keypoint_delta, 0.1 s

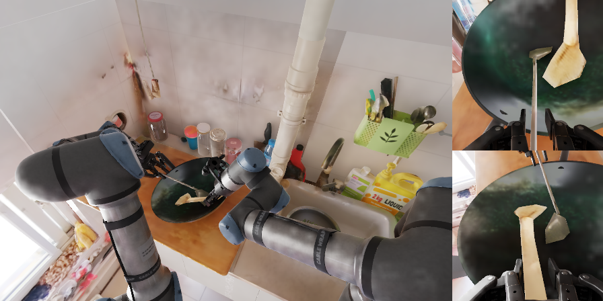R -38 770 505, -42 90 15, 58 13 80, 41. L -253 843 680, 70 69 -18, -35 11 -93, 30. Camera 949, 2 71 70, 100 -3 0

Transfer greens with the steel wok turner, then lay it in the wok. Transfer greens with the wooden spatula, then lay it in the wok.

R500502500489498483513503516 L500475500498501496502500504
